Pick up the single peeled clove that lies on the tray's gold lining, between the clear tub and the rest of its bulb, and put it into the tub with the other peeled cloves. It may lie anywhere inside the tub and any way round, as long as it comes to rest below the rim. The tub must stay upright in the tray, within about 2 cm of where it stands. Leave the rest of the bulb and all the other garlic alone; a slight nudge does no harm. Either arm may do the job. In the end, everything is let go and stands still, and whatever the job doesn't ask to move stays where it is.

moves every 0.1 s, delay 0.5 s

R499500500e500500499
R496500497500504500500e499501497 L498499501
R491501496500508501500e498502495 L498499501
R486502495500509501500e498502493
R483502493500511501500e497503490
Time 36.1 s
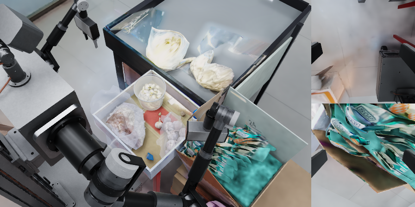C558 R548776365502600503600498493082e529767307 L412789524503600498569497427082e358773483

R481503491500513501500e496503489
R479504490500514501500e496503488
R478504489499515502500e496503488
R478504488498515502500e496503488
R478503488499513502500e496503488
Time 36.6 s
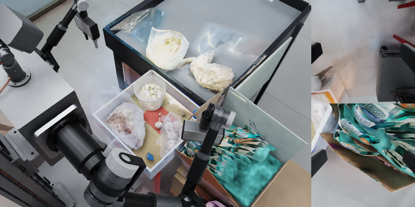C558 R543777364500600503598500482082e528768305 L412789524503600498568497427082e359773483

R479503488499512502500e496502488
R481503488498512501500e497502490
R485502489498510501500e497501492
R489501492499507501500e498501493
R494501495499504500500e499500496
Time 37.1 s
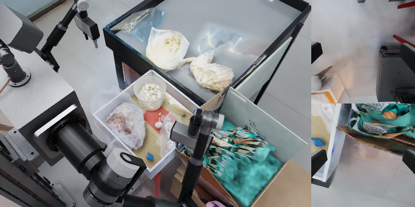C558 R531779359497600502589503455082e526770299 L412789524503600498568497427082e359773483

R498500497e500500498
hold
hold
hold
hold
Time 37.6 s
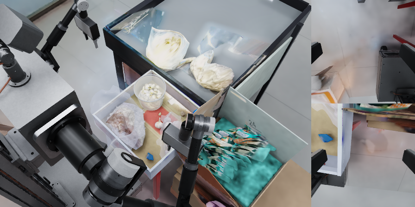C558 R522780354495600501580505440082e525771295 L412789524503600498569497427082e359773483

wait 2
R499502504500502500500e499501502
R493506513501507499500e495504510
R484510525501512498500e490508519
R477513534501516498500e486510529
R472513540502518497500e482510534
R469511542502518496500e481509536
R468508541503518496500e481508535
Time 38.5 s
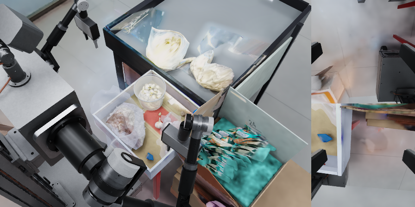C558 R522781355496600500577503436082e524771296 L412789524503600498569497427082e359773483

R470505537504516497500e481506530
R476503528504511497500e485504523
R485501516503506498500e491502513
R494500505e497501505
hold
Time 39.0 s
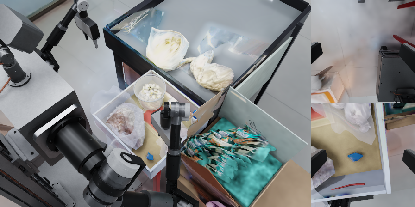C558 R509787374503600503551501414082e516776310 L412789524503600498569497427082e359773483

hold
hold
hold
R500500503500502501500e499500502
R502501510501507502500e496500505
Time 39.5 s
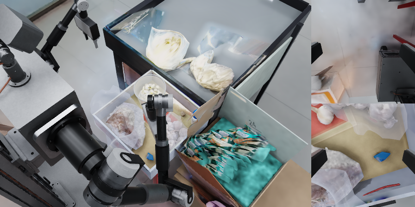C558 R500789384507599507537504407082e510777319 L412789524503600498569497427082e359773483

R504503519503514503500e493501509
R504504526504521505500e490501512
R505506532503525506500e487501517
R506508536503528507500e484501520
R506510538503531508500e482501520
R506513537502533509500e481500520
R505515536501533509500e480500520
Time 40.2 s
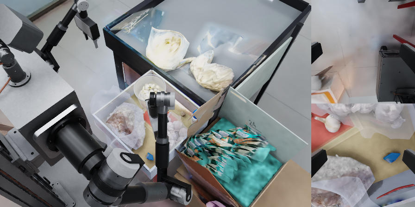C558 R502789390505599510521508403082e508778322 L412789524503600498569497427082e359773483

R504517534500531509500e480499520
R501518531500529508500e480498519
R499518526499527507500e481498517
R497517522498523507500e484497515
R497514518498518506500e487497513
